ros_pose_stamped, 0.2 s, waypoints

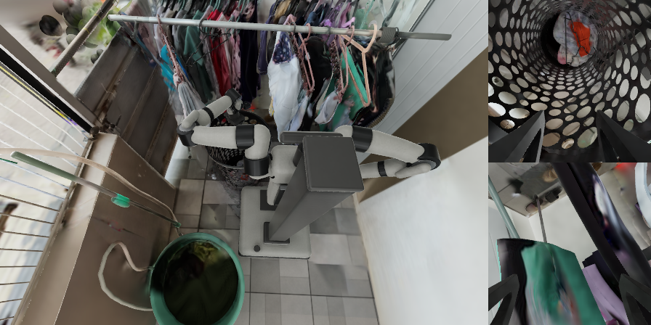R 242 -195 628, 78 -3 -62, 32 87 37, 89. L 369 259 673, 6 -8 -100, -69 -73 2, 45. Camera -343 175 1606, 45 3 -89, 3 -100 -2
right_pose: {position: {x: 0.2420, y: -0.1952, z: 0.6281}, orientation: {x: 0.234, y: 0.870, z: 0.098, w: 0.423}}
right_gripper: {position: 0.0890}
left_pose: {position: {x: 0.3692, y: 0.2593, z: 0.6731}, orientation: {x: 0.928, y: -0.369, z: 0.042, w: 0.025}}
left_gripper: {position: 0.0447}

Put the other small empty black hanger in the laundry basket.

left_pose: {position: {x: 0.3722, y: 0.2683, z: 0.7407}, orientation: {x: 0.926, y: -0.368, z: 0.081, w: 0.033}}
left_gripper: {position: 0.0454}
